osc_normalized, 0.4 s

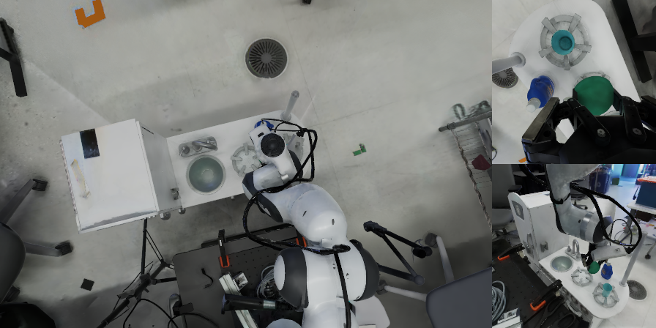R 607 -70 154, 0 0 -100, -90 44 -1, 55. Camera 497 21 1503, 7 -1 -100, -19 -98 -1

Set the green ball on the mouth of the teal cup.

[0.050, -0.283, -0.050, 0.000, 0.000, 0.000, 0.66]
